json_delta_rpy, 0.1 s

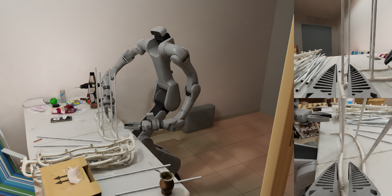R 198 -177 80, 25 66 -71, 94 -33 2, 34. L 208 98 107, 87 -49 0, -49 -87 0, 33. Base. Camera 1038 1577 941, -53 -78 -34, -83 56 0

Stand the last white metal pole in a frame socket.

{"right": {"position": {"x": -4.8, "y": -2.6, "z": 4.4}, "rotation": {"roll": 0.0, "pitch": 0.2, "yaw": 0.6}, "grip": 0.30}, "left": {"position": {"x": -2.0, "y": 0.8, "z": 0.2}, "grip": 0.29}}
